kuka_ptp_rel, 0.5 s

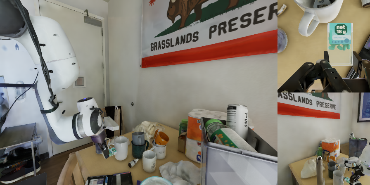R joints -35 16 36 -148 -65 176 -115, 468 109 96, 30 9 -95, -5 -99 -11, 42. Camera 247 -464 517, 62 78 -12, 78 -62 1

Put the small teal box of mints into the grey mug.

PTP_REL {A1 -46.46, A2 6.44, A3 47.57, A4 -2.28, A5 17.06, A6 -11.84, A7 -10.91}
GRIP(2.4)
